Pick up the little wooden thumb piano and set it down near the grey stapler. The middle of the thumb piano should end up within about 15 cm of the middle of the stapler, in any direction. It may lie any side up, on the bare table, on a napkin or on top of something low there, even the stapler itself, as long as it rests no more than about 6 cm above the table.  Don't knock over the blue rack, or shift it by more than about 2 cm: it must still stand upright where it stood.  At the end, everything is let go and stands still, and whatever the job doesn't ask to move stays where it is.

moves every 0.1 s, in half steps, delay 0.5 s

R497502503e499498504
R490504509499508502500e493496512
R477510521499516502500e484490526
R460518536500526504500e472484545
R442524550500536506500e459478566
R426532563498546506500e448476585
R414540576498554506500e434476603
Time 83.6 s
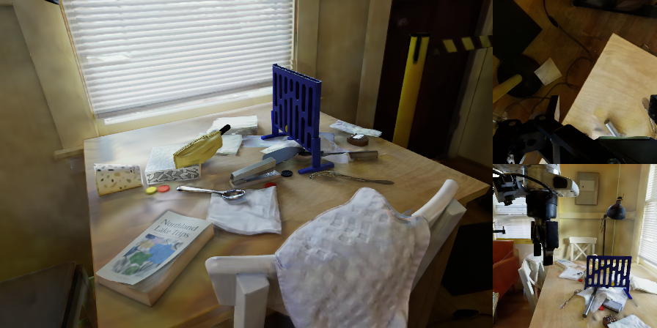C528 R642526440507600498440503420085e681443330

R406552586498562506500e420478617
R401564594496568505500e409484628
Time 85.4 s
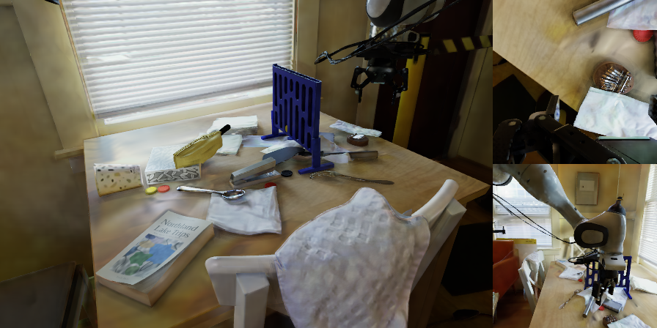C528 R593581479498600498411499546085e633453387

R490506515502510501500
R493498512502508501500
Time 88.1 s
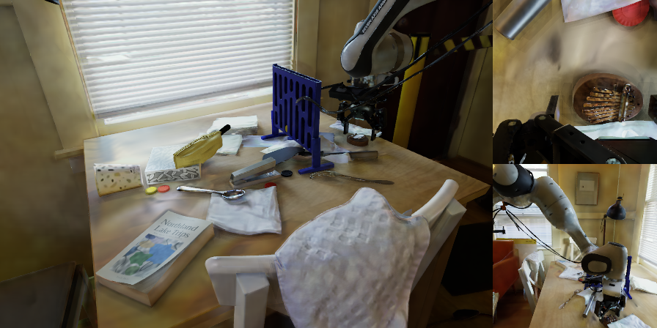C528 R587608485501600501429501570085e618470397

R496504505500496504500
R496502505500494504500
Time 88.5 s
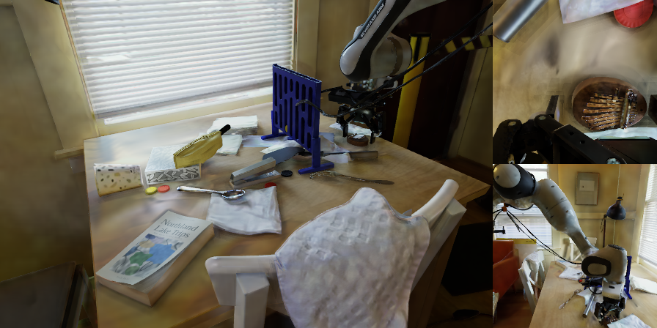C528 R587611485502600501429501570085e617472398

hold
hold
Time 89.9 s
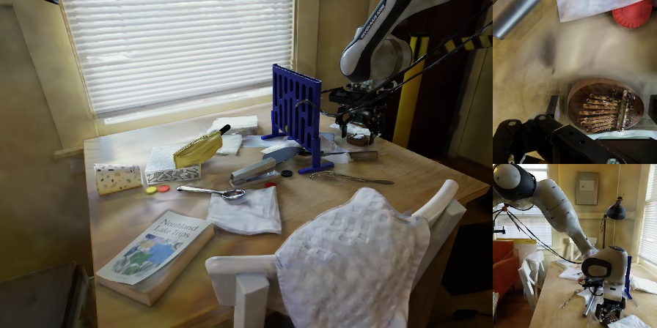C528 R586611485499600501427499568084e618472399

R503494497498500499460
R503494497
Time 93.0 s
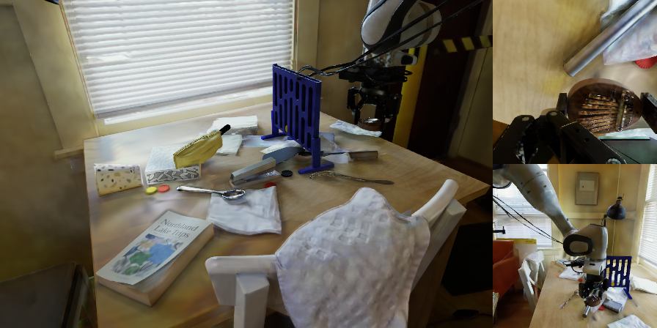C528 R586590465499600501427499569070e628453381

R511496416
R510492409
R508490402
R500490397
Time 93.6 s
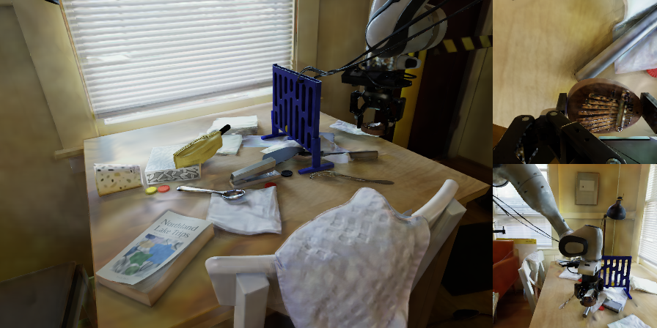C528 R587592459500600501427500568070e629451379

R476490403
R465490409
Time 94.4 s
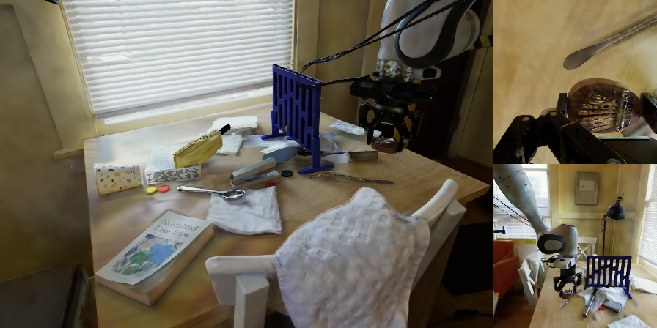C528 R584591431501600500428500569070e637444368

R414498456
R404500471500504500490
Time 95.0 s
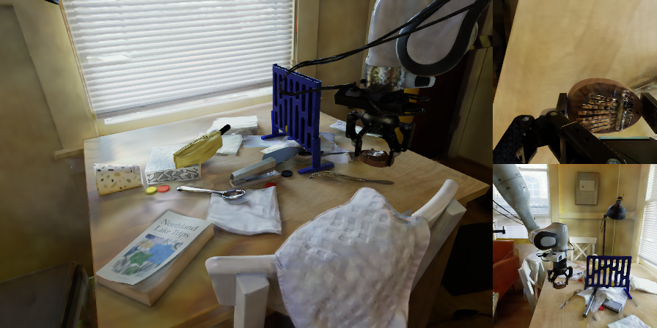C528 R569590413499600501428499569070e636443363

R391524526496504494490
R392532535493506495490
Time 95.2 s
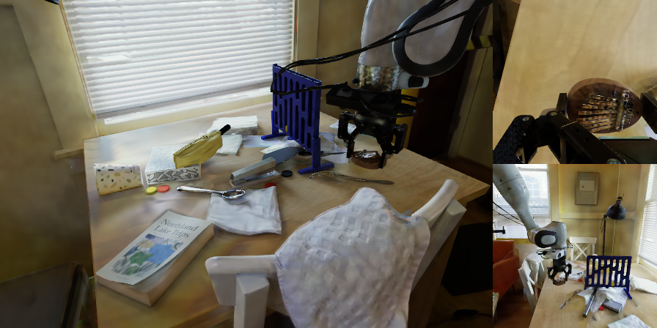C528 R563589410498600502428497569070e634444362

R393540538493506495490
R396546537493504495490
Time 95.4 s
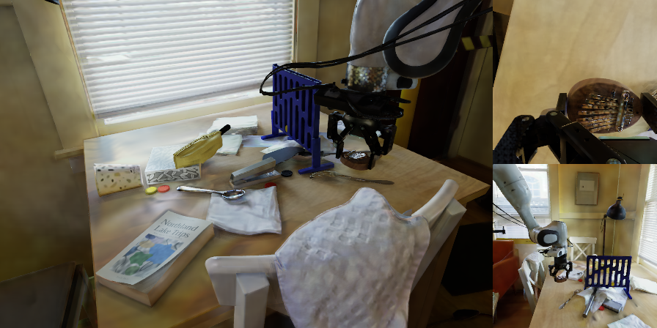C528 R555589409497600503428496569070e630445362

R415566531493504495490
R436578522491504495490
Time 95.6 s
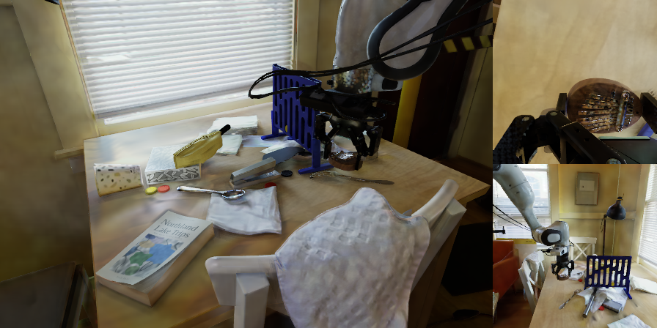C528 R550589411497600504428496569070e626447363

R453582516491504496490
R463576511491504496490
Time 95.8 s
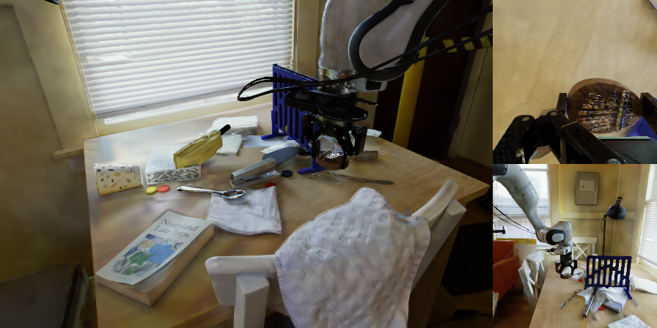C528 R541590414497600504428495570070e620451364

R468564511492502499490
R471544508494502500490
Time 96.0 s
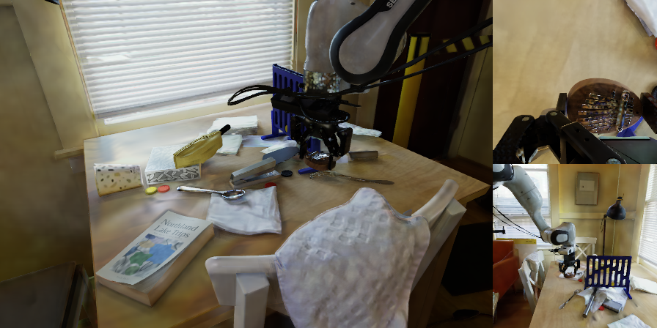C528 R535592417498600505428495570070e615454366

R474538505493500502490
R477534504493500502490
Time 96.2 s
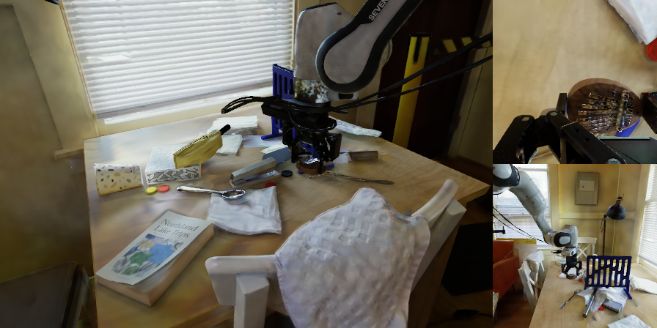C528 R533596418499600504429496570070e611457367

R480536503492500503490
R480538503492500503490
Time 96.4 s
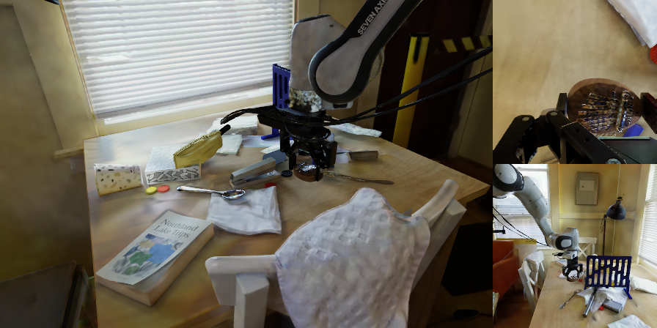C528 R532601418500600504429497571070e608460368

R482540502494500504490
R482540502495500502490
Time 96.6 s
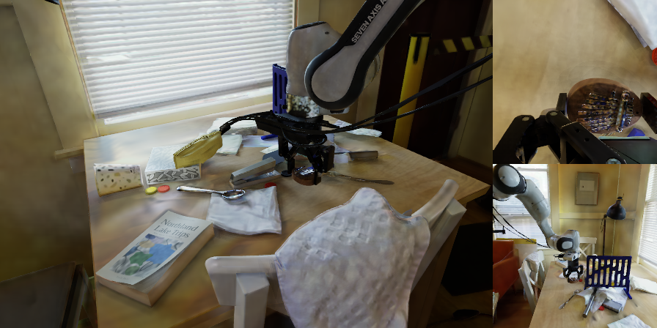C528 R531604419501600504429498571070e606462369

R483536500495500502490
R481528499493500502490
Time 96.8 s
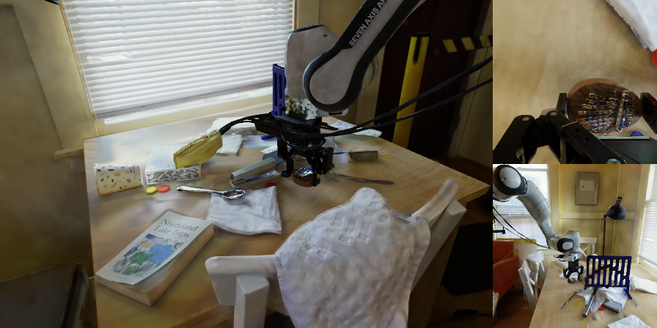C528 R531604419501600504429498571070e605463369

R481522499493500502490
R481518499492500503490
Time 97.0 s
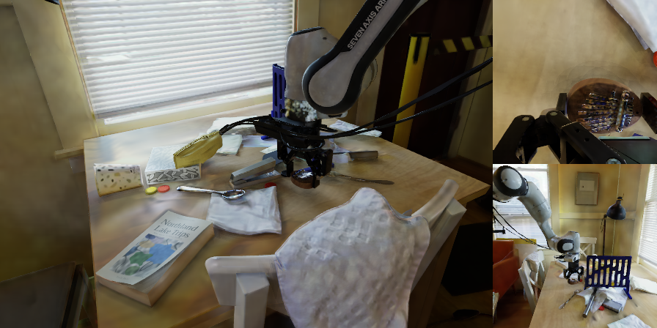C528 R531606419501600503430498571070e605464370

R483518500492500503490
R486518499493500502490
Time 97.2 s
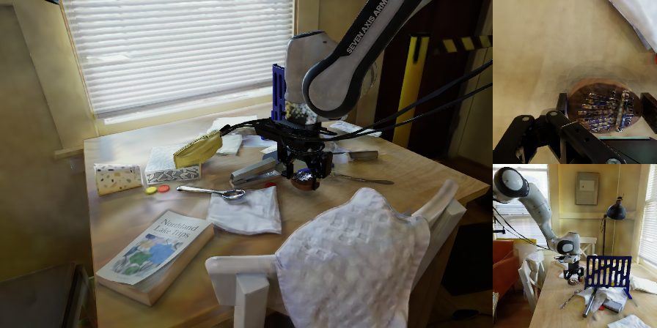C528 R531607419501600504430498571070e604465370

R487516501
R491512501
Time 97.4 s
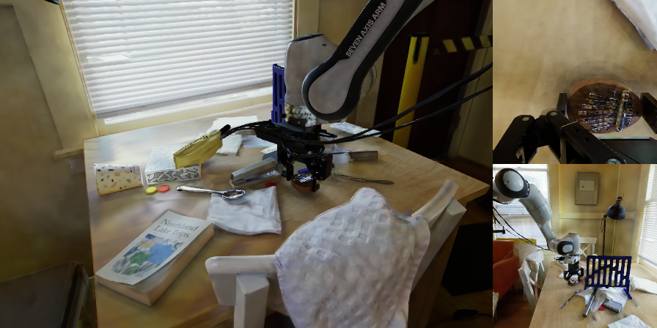C528 R531608420501600504430498571070e604465370

R496508499
hold
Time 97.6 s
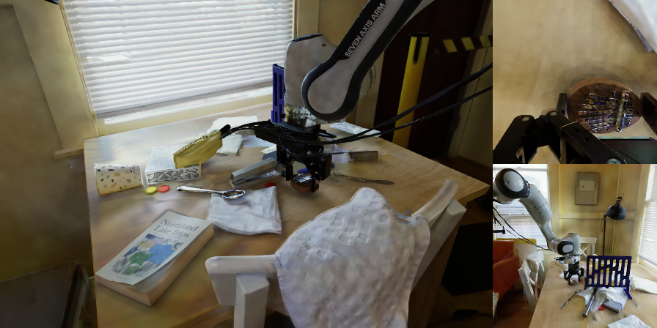C528 R530608419501600503430498571070e603465370

R503498497
R503494497
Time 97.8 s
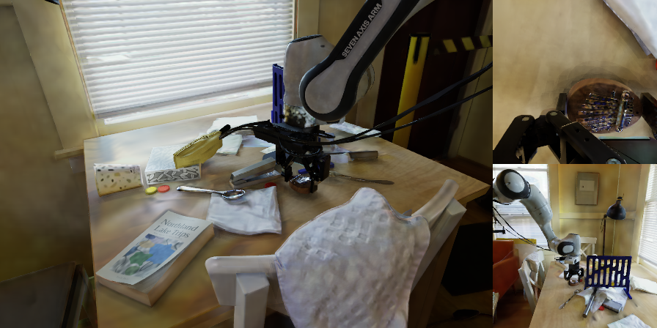C528 R529609419500600502430498571070e603466371

R503494497
R503494499
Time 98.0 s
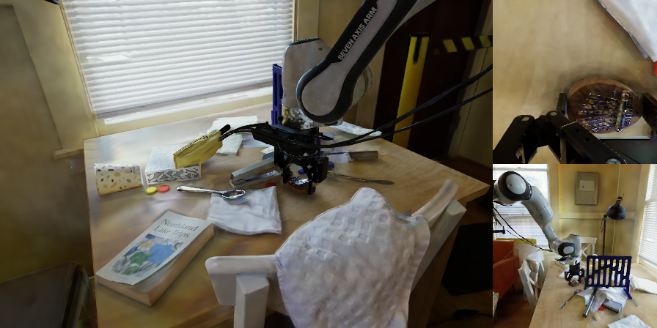C528 R528611420499600501430499571070e602467371

R504496500
R504496500
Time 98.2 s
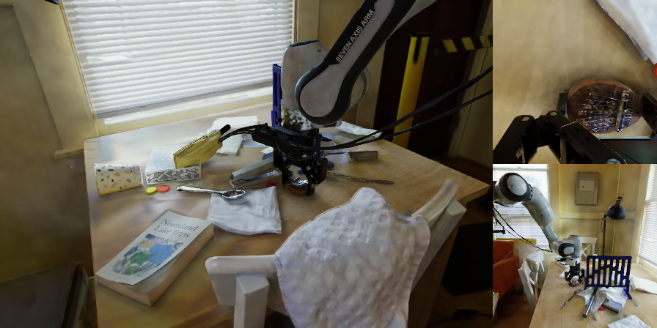C528 R528611420500600501430499571070e602468372

R504496500
R504496500
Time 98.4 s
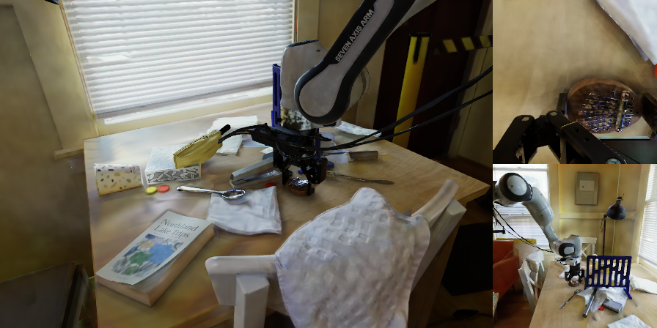C528 R528611420500600501430499571070e601468372

R504496500
R503496499500500500515
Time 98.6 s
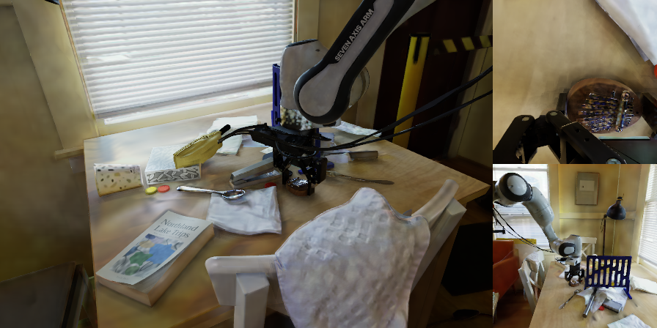C528 R528611420500600501430500571070e601468372

R503496499500500500515
R503496499500500500515
R504496500500500500510
R504498500
R505500498
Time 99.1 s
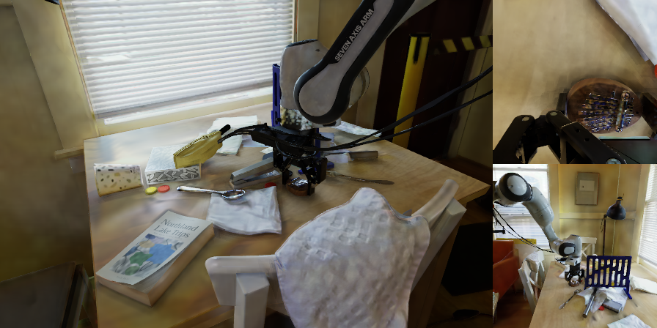C528 R528611420500600501430500571070e602468372

R505502498
R503502499
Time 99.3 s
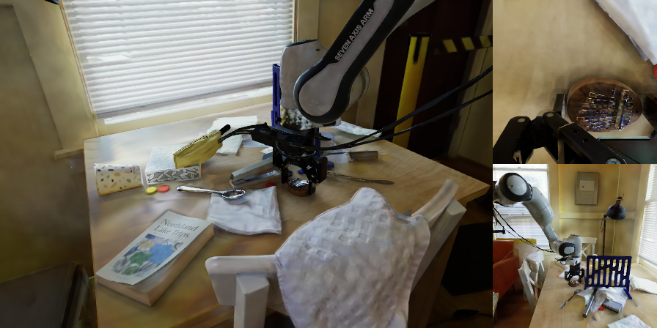C528 R528611420500600501430500571084e602468372

hold
hold
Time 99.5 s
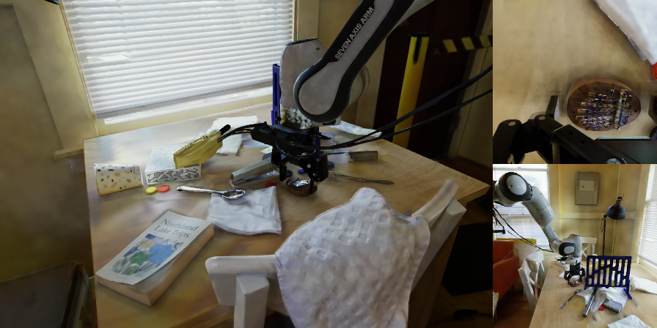C528 R528610420500600500430500571085e602468372

hold
hold
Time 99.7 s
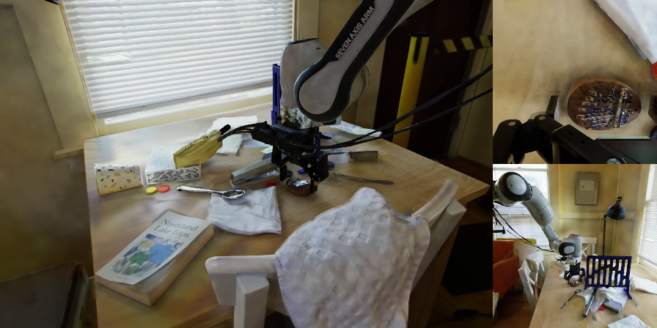C528 R528610420500600500430500571085e602468372

R500468500
R500436500
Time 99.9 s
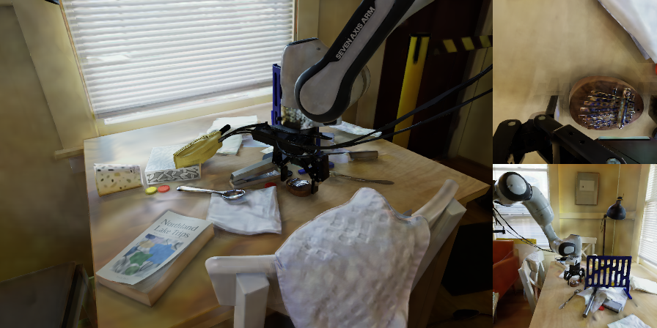C528 R529611419500600500430500571085e602468372

R502396494
R508370490
R513362484
R517366479
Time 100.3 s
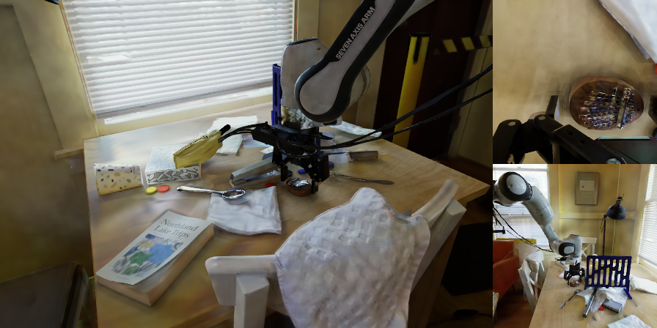C528 R529610419500600500430500571085e602467372

R517410483
R515452489505502498500
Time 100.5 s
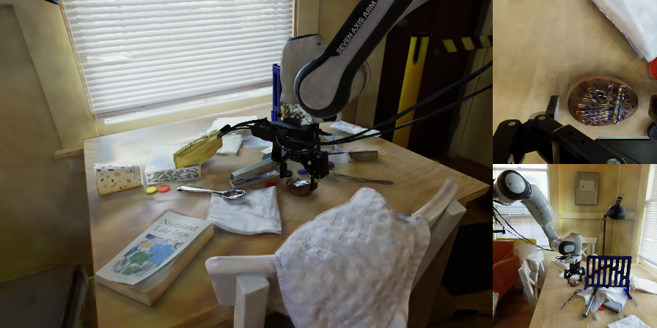C528 R528607420499600500430500571085e604465371

R514488497506504496500
R512508503504504495500
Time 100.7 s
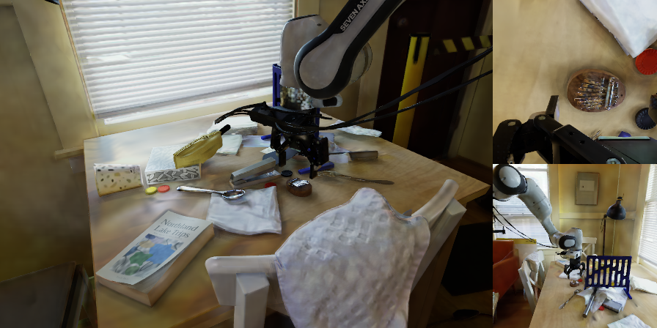C528 R527597419499600499429500571085e608461369

R507510505504504495500
R502508507506504496500
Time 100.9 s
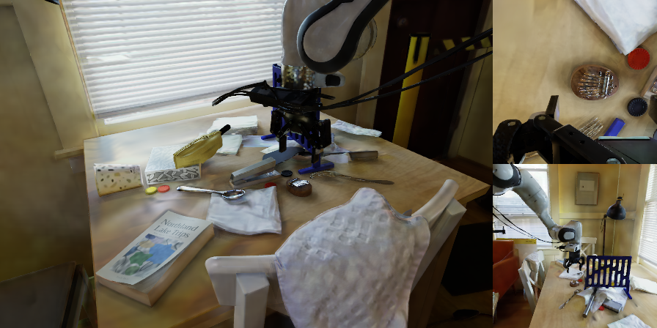C528 R527587418498600499429500570085e613456367

R497504507505502498500
R496504505
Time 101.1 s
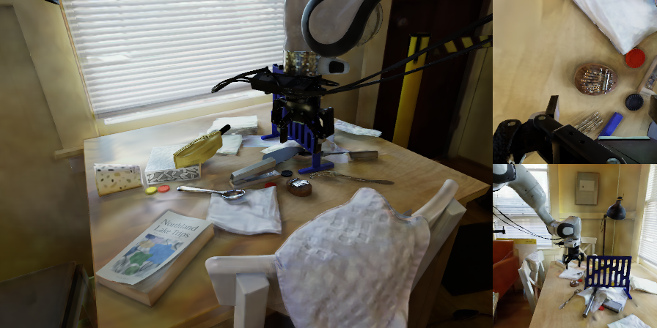C528 R528582416498600499429499570085e616454366

R494504504
R496504505
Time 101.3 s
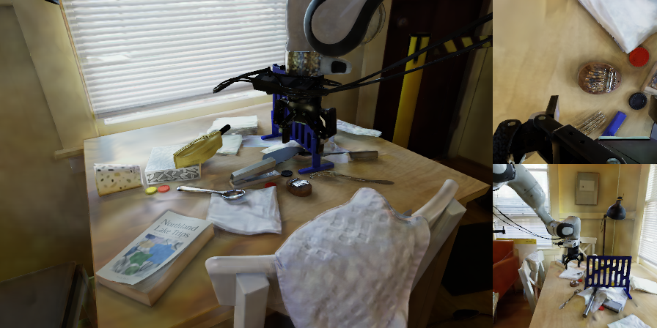C528 R530583416498600498429500570085e616453366

R496504505
R494504504
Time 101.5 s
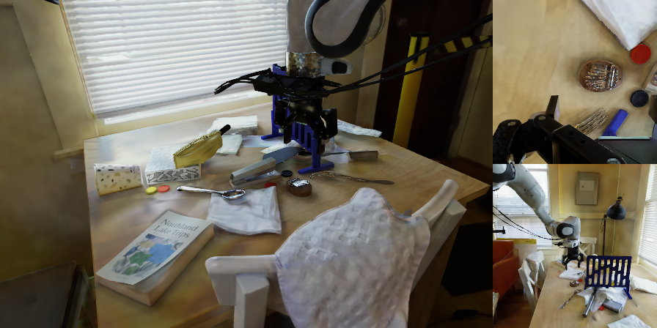C528 R530583416499600500430500571085e616453365

R494502504
R492500503
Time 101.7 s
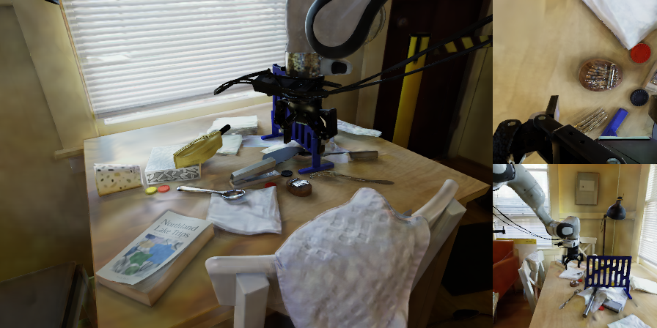C528 R530583416500600500430500571085e616453365

R492500503
R495500502
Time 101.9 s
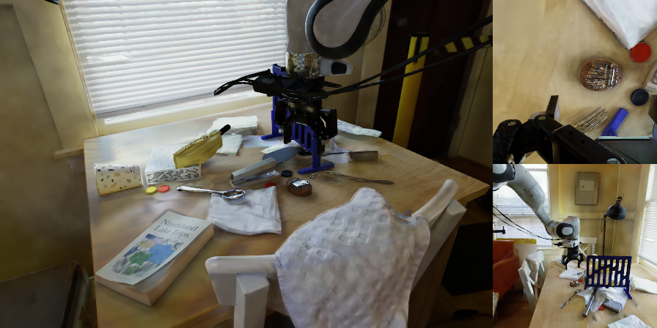C528 R530583416500600500430500571085e616453365

R496500500
hold
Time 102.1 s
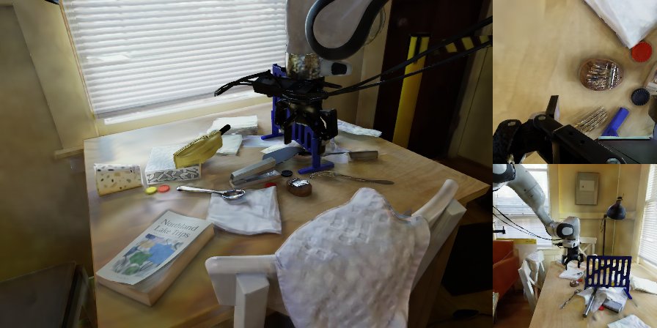C528 R530583416500600500430500571085e616453365

hold
hold
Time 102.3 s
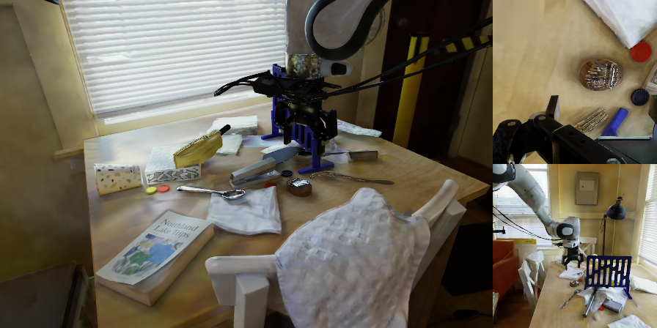C528 R530583417500600501430500571085e616453365

hold
hold
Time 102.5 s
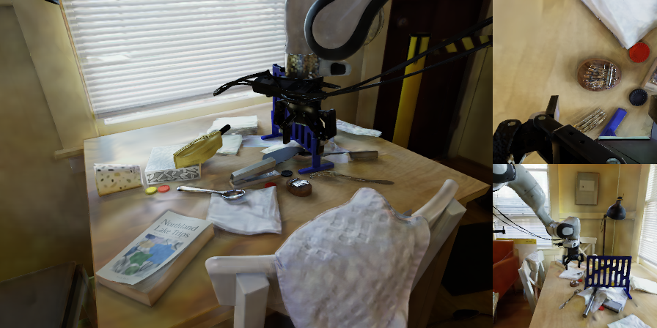C528 R530583417500600501430499571085e616454365

hold
hold
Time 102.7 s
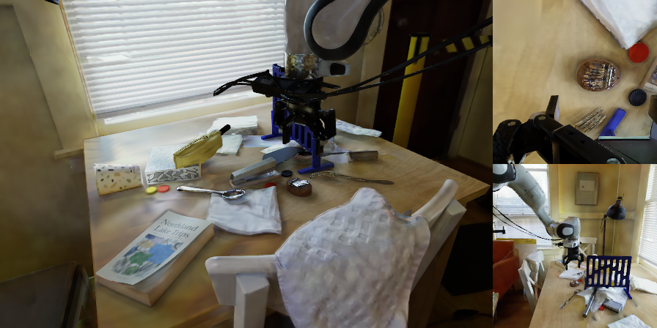C528 R529583417500600501430499571085e616454365

hold
hold
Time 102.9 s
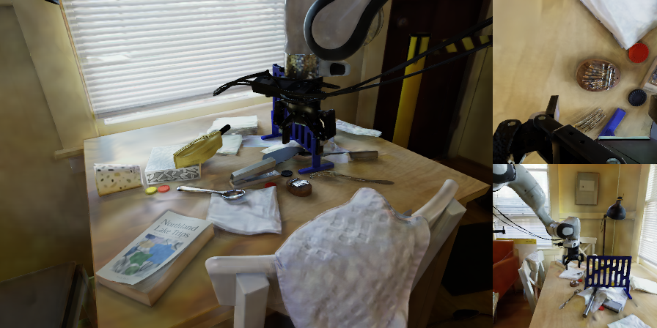C528 R529583417500600501430499571085e615454365

hold
hold
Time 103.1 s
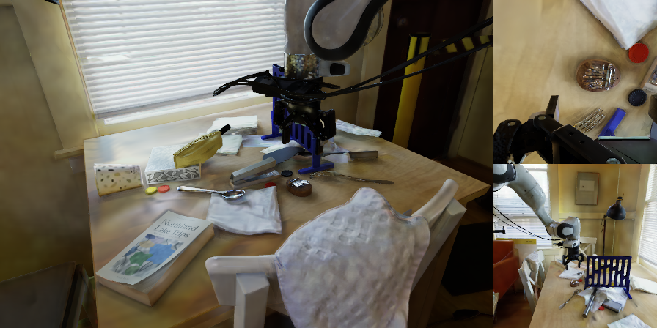C528 R529583417500600501430499571085e615454365

hold
hold
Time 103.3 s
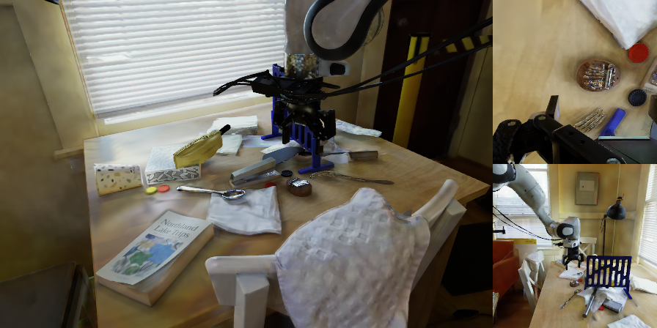C528 R529583417500600501430499571085e615454365

hold
hold
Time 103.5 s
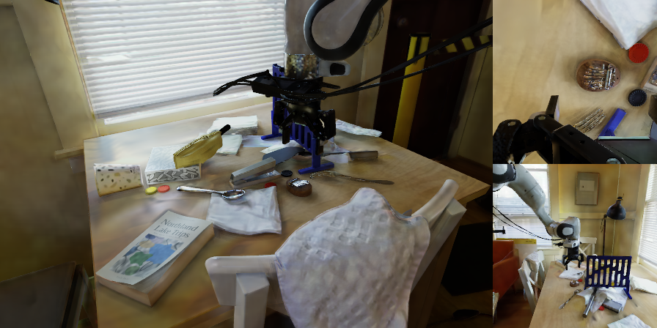C528 R529583417500600501430499571085e615454365

done
